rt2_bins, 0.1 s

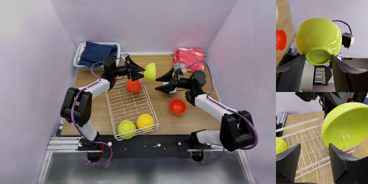R 280 -71 257, 14 99 7, 99 -13 -6, 56. L 355 11 262, 22 -97 -3, 4 -2 100, 52. Camera -112 45 855, 49 -1 -87, -1 -100 0

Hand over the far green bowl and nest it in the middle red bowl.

0 128 129 128 128 128 128 88 128 128 128 128 129 128 136
